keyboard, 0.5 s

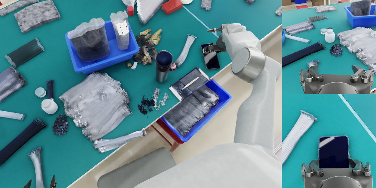R 404 1032 709, -4 95 32, 99 0 12, 81. L -380 870 22, -15 58 80, 98 -2 19, 89. Camera 1051, 0 92 40, 100 0 0

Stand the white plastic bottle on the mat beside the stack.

R> a1 r6 s1 z9
